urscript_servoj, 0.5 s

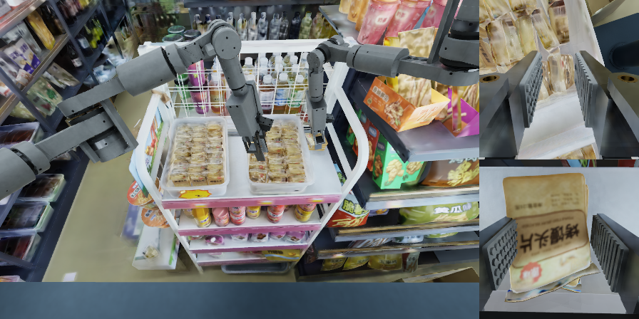R joints -13 80 12 -33 78 82 124, 630 -283 50, 1 -26 -97, -100 -4 0, 50. L joints 5 103 -45 -57 -73 90 34, 474 -66 169, -11 -31 -95, -95 32 1, 24. Torso joints 372. Base. Head 0 52. Camera 56 -6 666, 62 0 -79, 0 -100 0
servoj([-0.2229, 1.3918, 0.2163, -0.5840, 1.3529, 1.4310, 2.1616]) # right
rq_move(97) # right
servoj([0.0849, 1.7963, -0.7894, -0.9873, -1.2828, 1.5736, 0.5889]) # left
rq_move(180) # left
set_torso([0.372])
set_base([0.000, 0.000, 0.0000])
set_head([-0.0002, 0.9020])

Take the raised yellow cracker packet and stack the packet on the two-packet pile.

rq_move(102) # right
servoj([0.1055, 1.7913, -0.6944, -0.9667, -1.3181, 1.5015, 0.6284]) # left
rq_move(175) # left
set_base([0.000, 0.000, -0.0001])
set_head([-0.0001, 0.9006])
